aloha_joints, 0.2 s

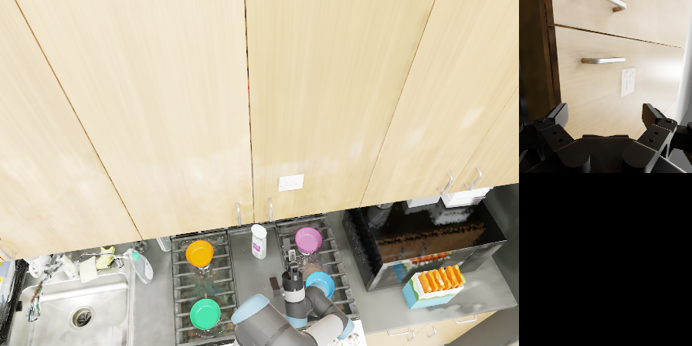R joints -243 -66 114 -293 -58 -41, 432 -264 498, 64 -8 76, -76 9 64, 85. Camera -132 -1 1741, 58 -16 -80, -28 -96 -1
[-4.244, -1.151, 1.998, -5.120, -1.007, -0.717, 1.00]

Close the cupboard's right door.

done
